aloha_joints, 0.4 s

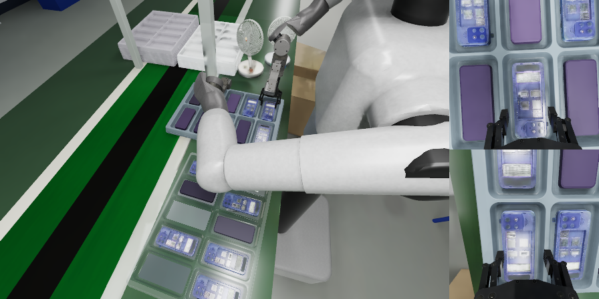R joints 14 96 -61 -123 13 21 36, 191 -326 64, 1 19 -98, 100 -4 1, 57. L joints -64 1 91 -69 -35 51 -33, 374 -162 64, -1 -39 -92, -100 3 0, 57. Camera 205 425 714, 15 -56 -81, -97 -25 0
[-1.116, 0.011, 1.596, -1.210, -0.616, 0.892, -0.582, 0.79, 0.239, 1.679, -1.071, -2.148, 0.228, 0.366, 0.625, 0.79]

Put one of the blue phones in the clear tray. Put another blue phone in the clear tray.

[-1.115, -0.009, 1.600, -1.189, -0.616, 0.886, -0.586, 0.79, 0.229, 1.693, -1.085, -2.155, 0.230, 0.354, 0.605, 0.80]
